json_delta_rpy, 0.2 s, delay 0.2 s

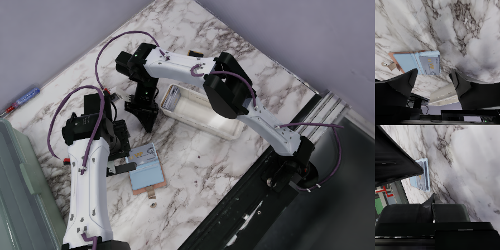R 401 -69 27, -27 73 -63, 64 -35 -69, 0. L 379 23 57, 5 7 -100, 87 -49 1, 87. Camera 149 3 752, 21 -22 -95, -72 -69 0

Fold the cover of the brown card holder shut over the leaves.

{"left": {"position": {"x": 0.0, "y": 0.4, "z": -2.3}, "rotation": {"roll": 0.1, "pitch": -0.1, "yaw": -0.4}, "grip": 1.00}}
